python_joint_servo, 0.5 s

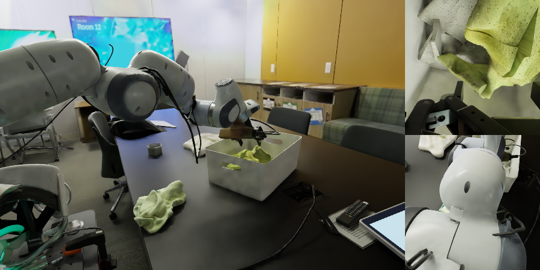R joints 20 72 5 -47 -8 153 -12, 849 353 155, 49 20 -85, -57 81 -14, 82. Camera 269 -441 505, 38 88 -29, 91 -41 -5
arm.servo_j([0.347, 1.261, 0.089, -0.828, -0.136, 2.671, -0.211])
arm.gripper.move(0.082)

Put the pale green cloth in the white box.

arm.servo_j([0.341, 0.829, 0.079, -1.343, -0.138, 2.732, -0.162])
